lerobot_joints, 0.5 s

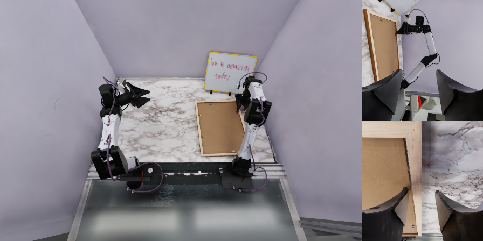R joints -13 140 125 -71 -1 -16, 442 -414 32, 7 1 -100, 5 -100 0, 46. L joints 14 71 58 -1 66 -73, 328 214 326, 61 -78 -12, 2 -13 99, 59. Camera -187 38 959, 49 -1 -87, 0 -100 1
{"right_j1.pos": -12.7, "right_j2.pos": 140.1, "right_j3.pos": 124.5, "right_j4.pos": -70.8, "right_j5.pos": -0.9, "right_j6.pos": -16.4, "right_grip.pos": 53, "left_j1.pos": 13.8, "left_j2.pos": 71.4, "left_j3.pos": 57.9, "left_j4.pos": -0.7, "left_j5.pos": 65.6, "left_j6.pos": -73.2, "left_grip.pos": 68}

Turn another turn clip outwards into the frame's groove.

{"right_j1.pos": -11.4, "right_j2.pos": 137.9, "right_j3.pos": 120.5, "right_j4.pos": -68.8, "right_j5.pos": -0.3, "right_j6.pos": -15.0, "right_grip.pos": 53, "left_j1.pos": 13.8, "left_j2.pos": 71.4, "left_j3.pos": 57.9, "left_j4.pos": -0.7, "left_j5.pos": 65.6, "left_j6.pos": -73.2, "left_grip.pos": 69}
